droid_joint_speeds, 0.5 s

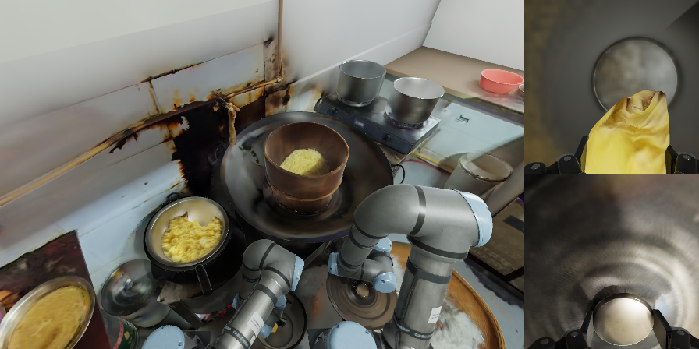R joints -103 -124 -143 -15 89 -9, 258 -455 608, -21 2 -98, -8 -100 0, 62. L joints -124 -191 -99 12 93 -10, 223 -50 202, -8 11 -99, -43 -90 -6, 67. Camera -101 -38 1747, 69 1 -72, -1 -100 -3

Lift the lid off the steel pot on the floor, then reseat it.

[0.00, 0.00, 0.00, 0.00, 0.00, 0.00, 0.49, 0.02, -0.31, 0.39, -0.08, 0.00, 0.02, 0.24]
